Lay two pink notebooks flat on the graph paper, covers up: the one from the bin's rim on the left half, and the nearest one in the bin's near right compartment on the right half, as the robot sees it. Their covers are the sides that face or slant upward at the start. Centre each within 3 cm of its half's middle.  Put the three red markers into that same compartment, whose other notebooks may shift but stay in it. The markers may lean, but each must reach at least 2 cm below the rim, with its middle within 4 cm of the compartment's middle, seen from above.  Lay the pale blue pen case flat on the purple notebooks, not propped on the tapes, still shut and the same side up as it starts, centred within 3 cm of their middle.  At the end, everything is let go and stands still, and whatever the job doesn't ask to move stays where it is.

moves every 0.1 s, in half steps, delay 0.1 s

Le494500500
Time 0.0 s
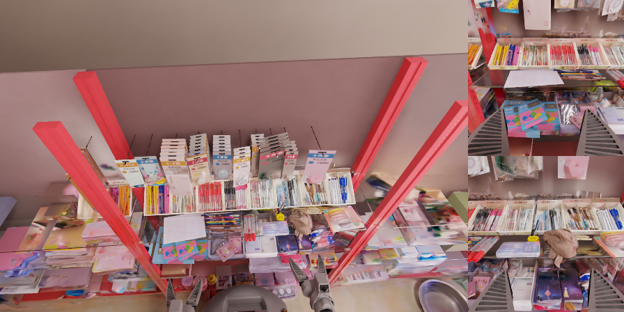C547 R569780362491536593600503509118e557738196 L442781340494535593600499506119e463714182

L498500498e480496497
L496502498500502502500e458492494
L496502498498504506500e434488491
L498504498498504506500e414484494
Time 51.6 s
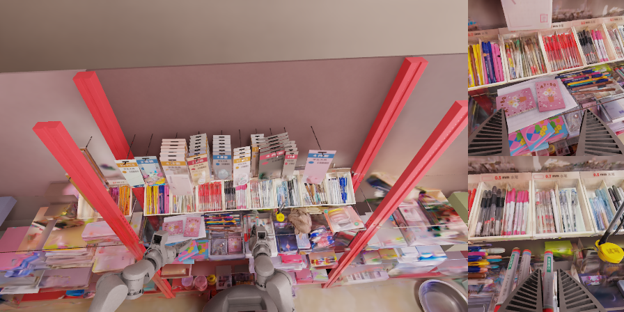C547 R522795406497553585600504501023e544777263 L430768379514565574598500481118e382719243

R500500500500500500484
R500500500500500500484
R500500500500500500491
R500500500500500500492
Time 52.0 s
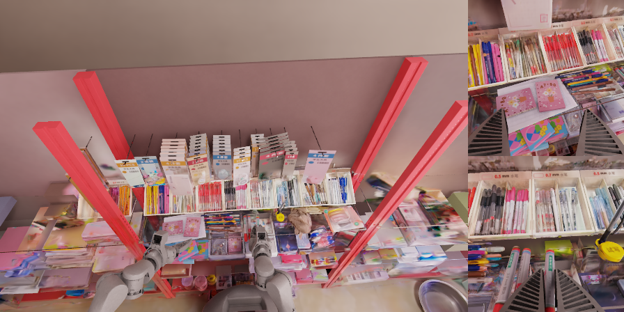C547 R522795406497553585600504501016e544777263 L430768379514565574598500481118e382719243

R500498500500500500492
R502478494
R503456488
R501446486
R497448486
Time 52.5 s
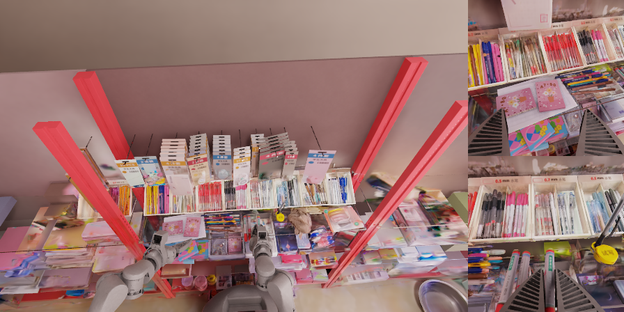C547 R523791404498553584600504500016e542776263 L430768379514565574598500481118e382719243

R492468492
R490484498
R490494498
R490496498
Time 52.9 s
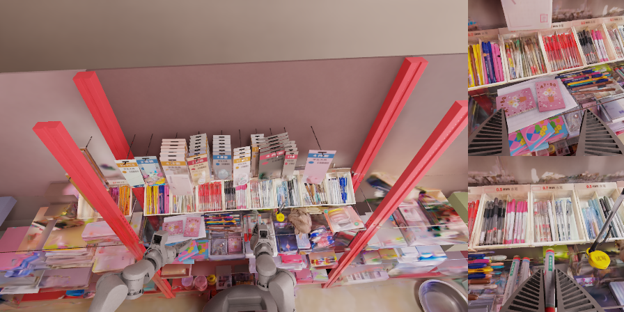C547 R523786403498553585600504500016e539775264 L430768379514565574598500481118e382719243

R490498498
R490498498
R492498500
R494498500
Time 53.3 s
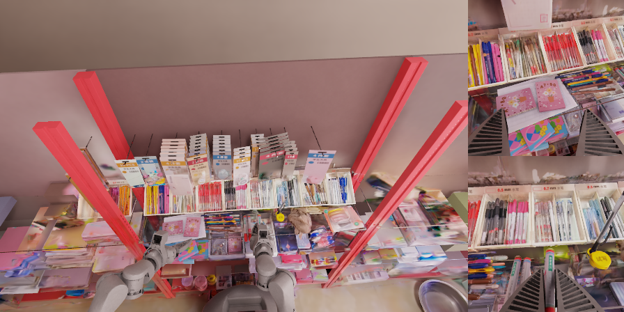C547 R523786403498553585600504500016e539775264 L430768379514565574598500481118e382719243

hold
hold
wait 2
R496498490502490500490
R495498482502480500490
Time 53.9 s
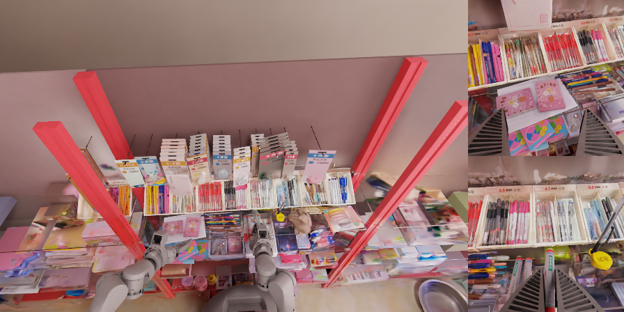C547 R521785403496553585600504502016e540776264 L430768379514565574598500481118e382719243

R490500461504478498490
R477500447508478498490
R469502444506480500490
R467504446506484500490
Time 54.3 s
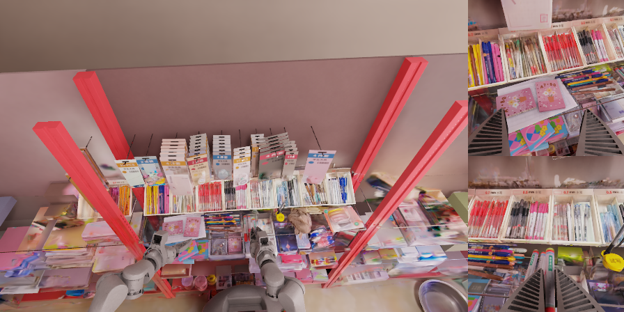C547 R516784395482550585598504518016e552779259 L430768379514565574598500481118e382719243

R459500444506486502490
R457500442508488500490
R480500465506494500490
R482510465506494500490
